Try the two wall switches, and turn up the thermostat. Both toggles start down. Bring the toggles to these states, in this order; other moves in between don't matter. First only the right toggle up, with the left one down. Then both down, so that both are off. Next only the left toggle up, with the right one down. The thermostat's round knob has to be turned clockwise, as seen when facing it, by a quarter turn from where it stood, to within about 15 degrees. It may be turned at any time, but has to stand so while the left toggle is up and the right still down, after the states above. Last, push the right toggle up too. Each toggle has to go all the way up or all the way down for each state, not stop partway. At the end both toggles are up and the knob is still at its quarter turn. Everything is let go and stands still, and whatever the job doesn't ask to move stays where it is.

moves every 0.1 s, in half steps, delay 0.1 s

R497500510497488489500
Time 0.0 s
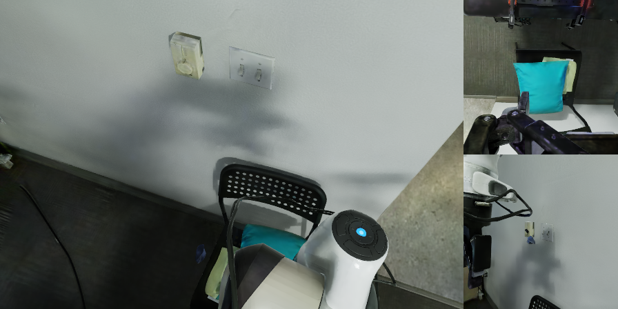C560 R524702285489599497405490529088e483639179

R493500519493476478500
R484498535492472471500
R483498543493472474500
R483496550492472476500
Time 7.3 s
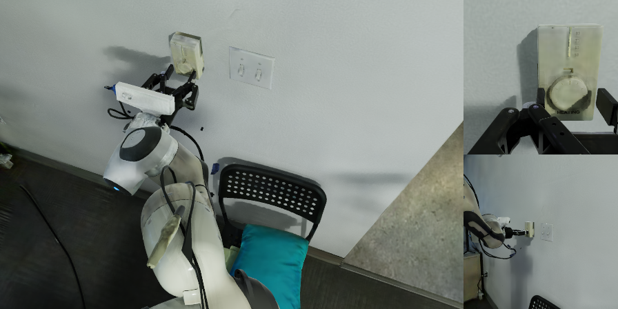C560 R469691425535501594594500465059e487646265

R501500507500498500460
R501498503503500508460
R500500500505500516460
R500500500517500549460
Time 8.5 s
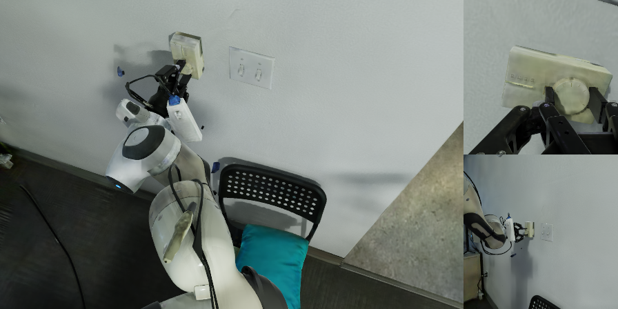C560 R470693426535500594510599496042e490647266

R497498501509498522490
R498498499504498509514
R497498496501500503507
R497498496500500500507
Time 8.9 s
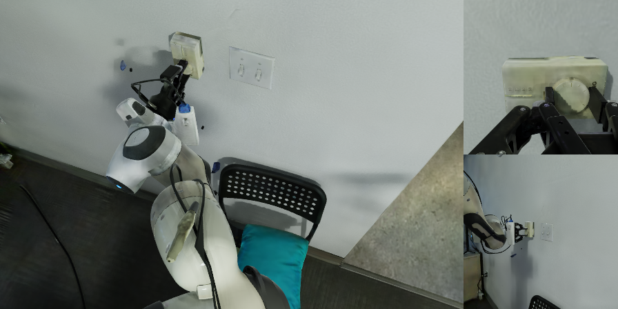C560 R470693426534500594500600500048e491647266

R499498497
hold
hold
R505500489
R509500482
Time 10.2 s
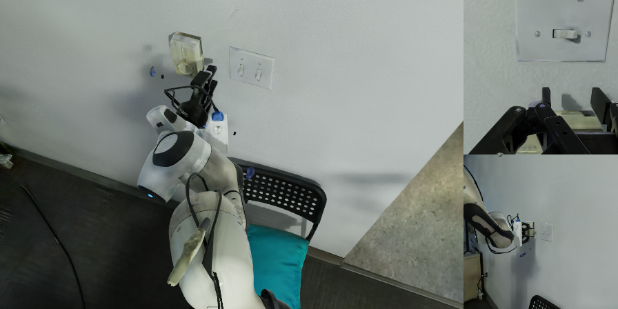C560 R490691419535500594500600500048e495642258

R548498502
R577494503
R544494502
R534494499
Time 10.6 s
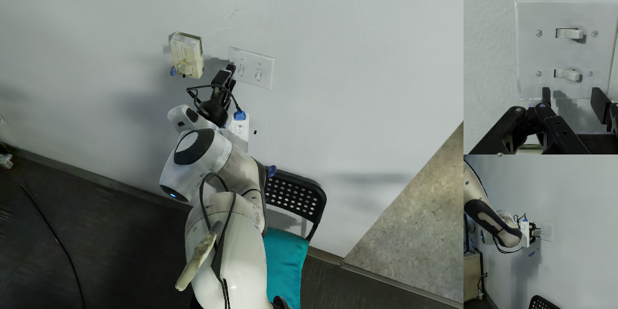C560 R502690420535500594500600500048e497641257

R544498498
R557498498
R542494497
R526490498
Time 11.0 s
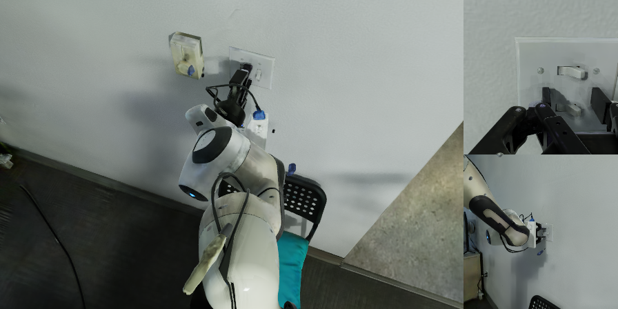C560 R511690419535500594500600500048e499641256

R527494496
R520488492
R507480490
R505478491
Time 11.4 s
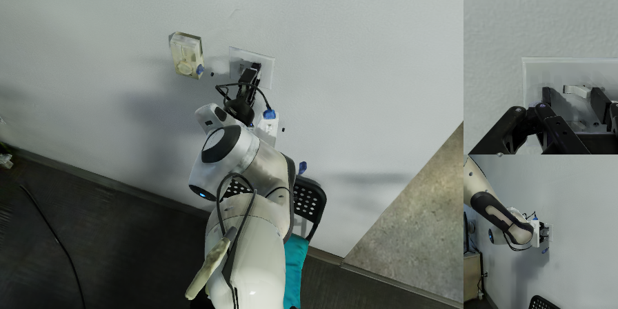C560 R514687418534500594500600500048e499640255

R507480495
R505482498
R501484498
R501492498
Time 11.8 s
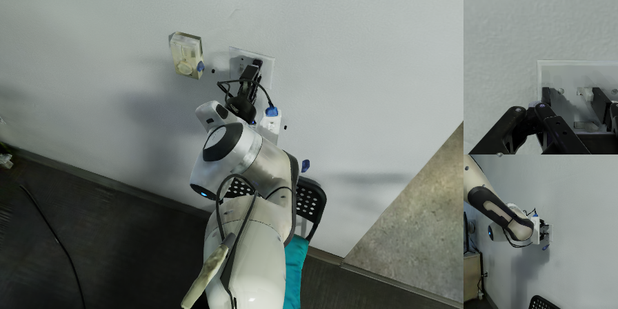C560 R515684417534500594500600500048e499639253

hold
hold
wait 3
R502512501
R504526502
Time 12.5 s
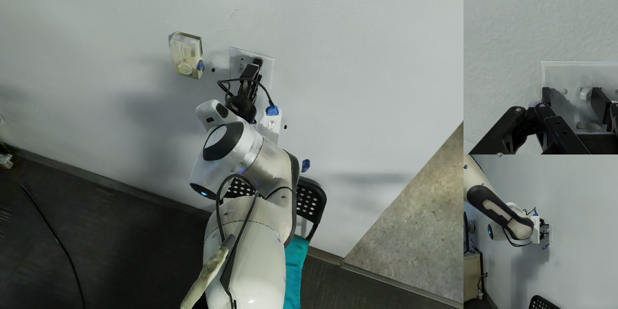C560 R516684417535500594500600500048e499639253

R504538505
R504538505
R496528503
R489518499
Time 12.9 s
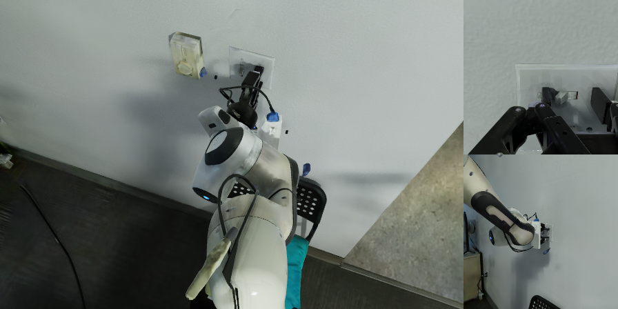C560 R517692418535501594500600499048e500640255

R487514498
R492518498
R494524499
R495524502
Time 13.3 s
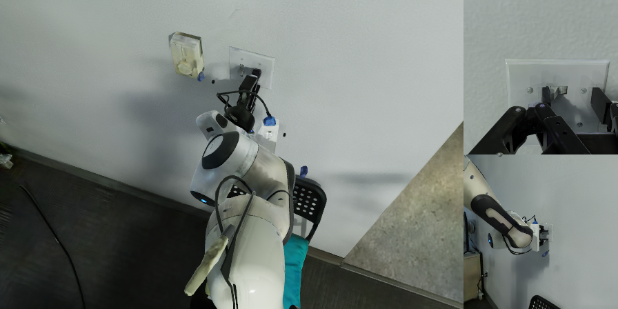C560 R515695417535501594500600499048e500641256

R494506504
R493492505
R482476509
R474470511
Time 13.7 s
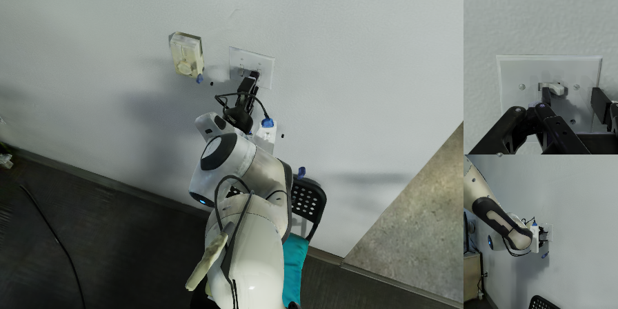C560 R514694418535500594500600500048e499641257

R465468516
R464472518
R472478510
R479480505
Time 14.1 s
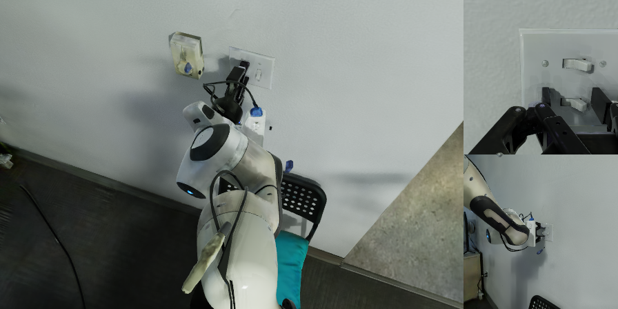C560 R506688421534500594500600500048e498641257

R491482500
R494478499
R496476500
R497478501
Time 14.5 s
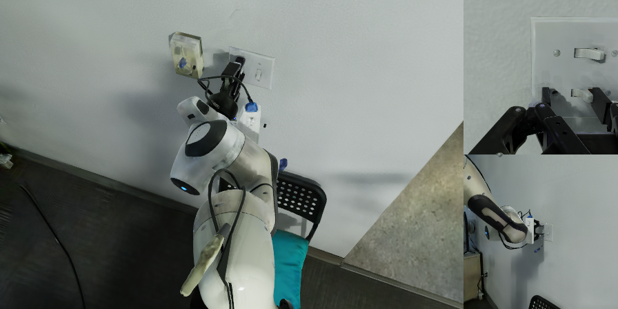C560 R505685421535500594500600500048e498641257

R498492499
hold
hold
hold
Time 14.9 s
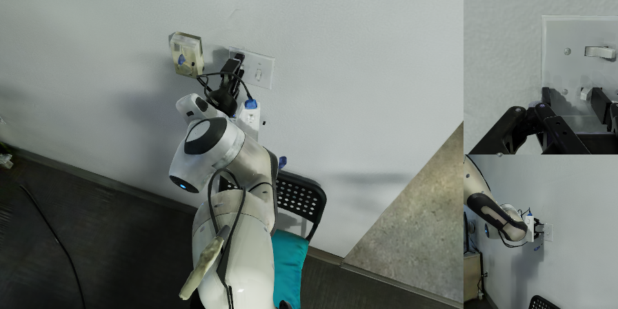C560 R505684421534500594500600500048e497641256

R503512499
R505522498
R520528497
R530526495
R538514492
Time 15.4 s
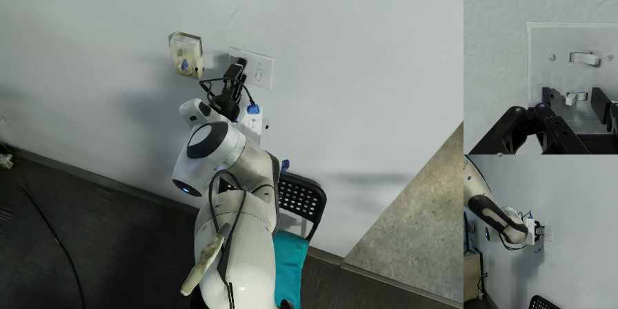C560 R509689420535501594500600499048e498641256

R534502490
R524496492
R516488490
R510484489
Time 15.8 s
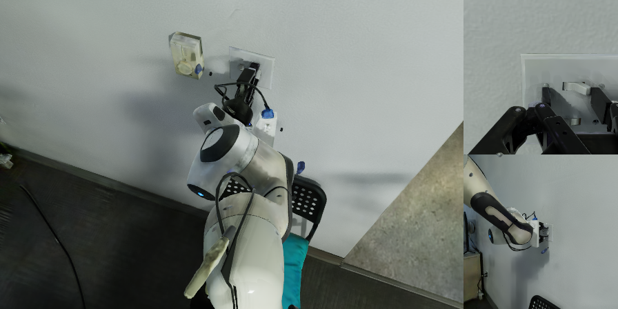C560 R515689419535500594500600500048e499640255

R505480489
R505480494
R503480499
R502482501
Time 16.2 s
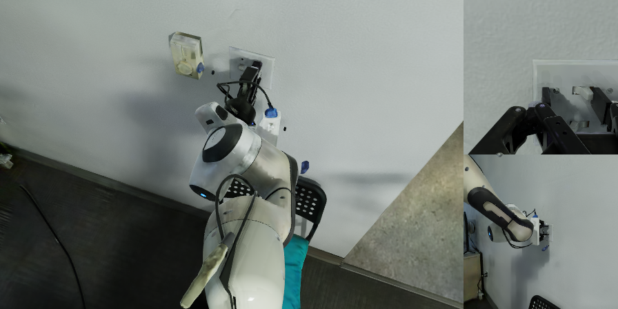C560 R515685417535500594500600500048e499639253

R502490501
hold
hold
hold
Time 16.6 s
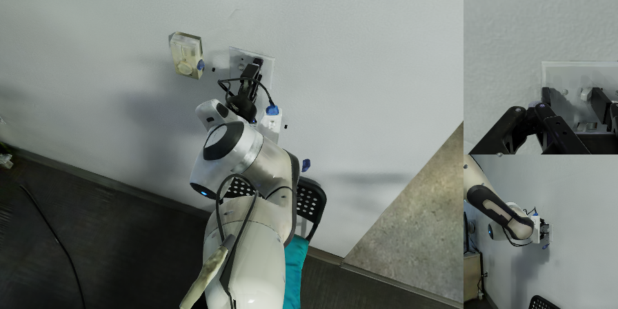C560 R516683417535500594500600500048e499639253

hold
R495502488500500500540
R491500478500500500540
R487498464502500501537
R487496464502500501528
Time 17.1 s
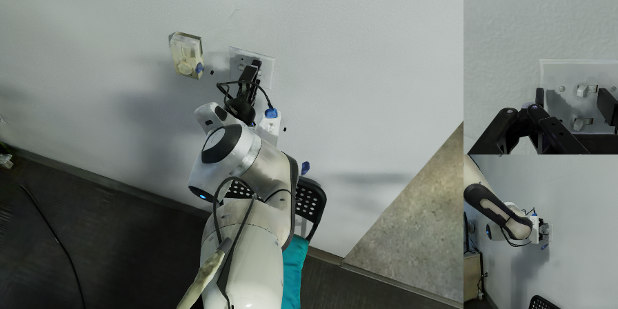C560 R514683414534500594500600500069e497638250

R489502469500500500519
R491500478500500500511
R494498481
R494498481
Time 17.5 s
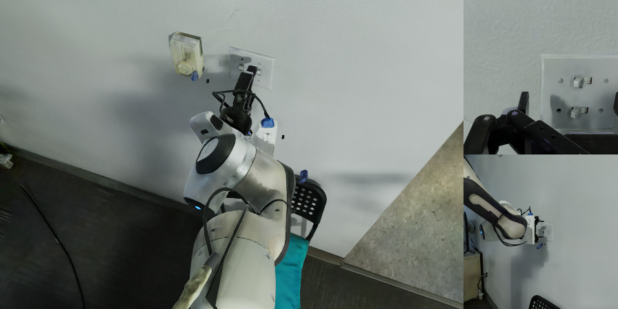C560 R512684409534501594500600499088e495636246

R495500484
R495500484
R494500486
R496498487
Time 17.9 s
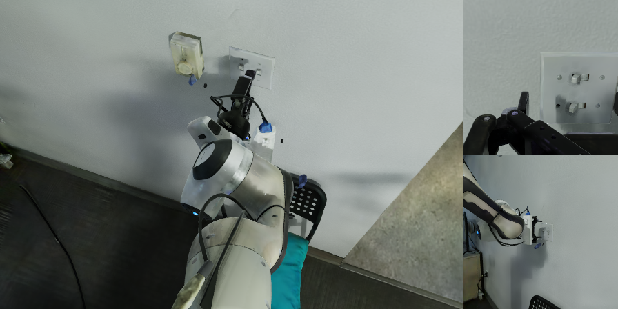C560 R511684406534501594500600499088e494635243

R497498492
R500500496
hold
hold
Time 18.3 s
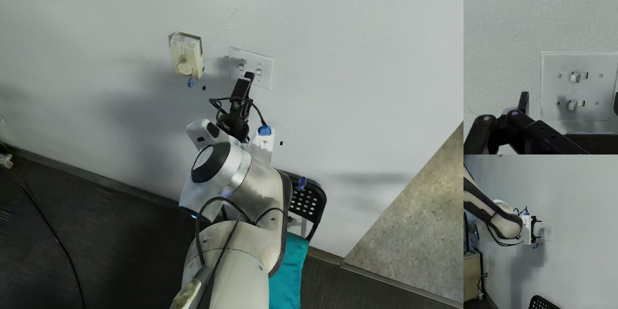C560 R511684405534501594500600499088e494634242

hold
hold
hold
hold
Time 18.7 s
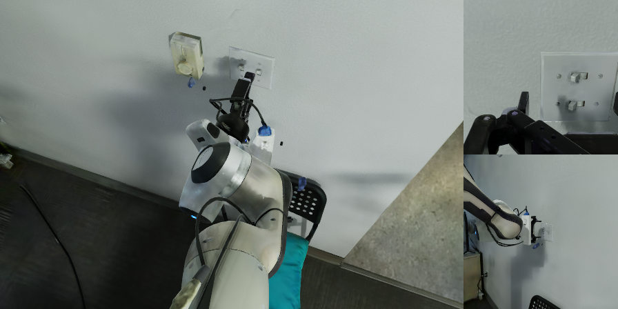C560 R511684405534500594500600500088e493634242

hold
hold
hold
hold
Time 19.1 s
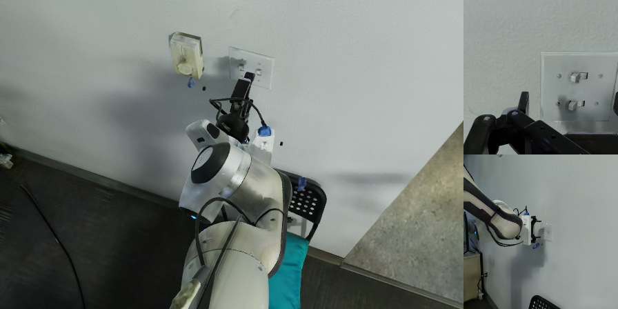C560 R511684405534500594500600500088e493634242

hold
hold
hold
hold
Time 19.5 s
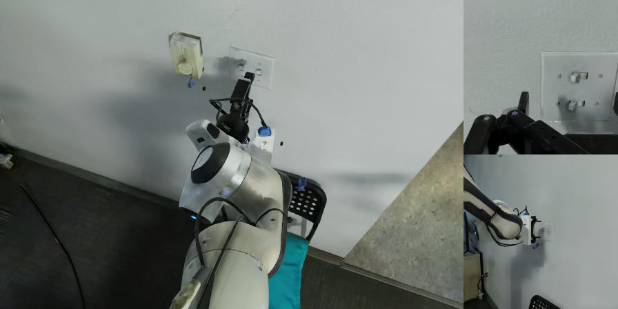C560 R511684405534500594500600500088e493634242

done
